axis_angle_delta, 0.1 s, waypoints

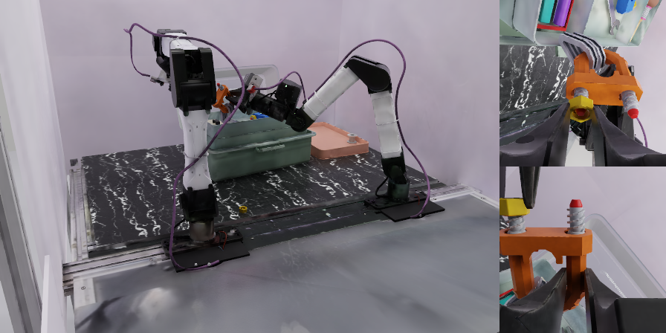R 368 92 287, 62 72 31, 32 -59 74, 17. L 345 174 297, 45 -59 -67, 38 -55 74, 21. Camera -919 553 583, 86 -35 -37, -38 -93 0

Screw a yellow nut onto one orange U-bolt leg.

right position: 0.2 -0.1 0.2; rotation: 0.34 -0.34 -0.88 1.1; gripper: 0.0
left position: 0.0 0.6 0.0; rotation: -0.29 0.67 0.68 42.9; gripper: 0.0
